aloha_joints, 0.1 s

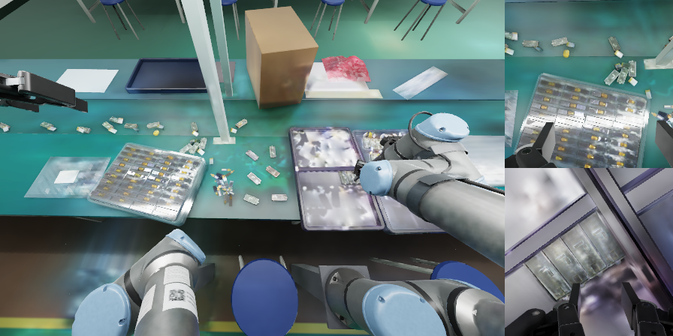R joints -88 -87 -136 -47 90 34, 370 -423 48, 0 0 -100, -54 -84 0, 39. L joints -45 -54 -111 -84 71 40, 374 374 408, 48 2 -88, 1 -100 -2, 88. Camera 125 0 640, 45 1 -89, 1 -100 0
[-0.781, -0.938, -1.932, -1.463, 1.242, 0.706, 1.00, -1.535, -1.527, -2.367, -0.819, 1.572, 0.595, 0.44]

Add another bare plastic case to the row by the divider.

[-0.781, -0.938, -1.932, -1.463, 1.242, 0.706, 1.00, -1.617, -1.561, -2.329, -0.822, 1.572, 0.814, 0.44]
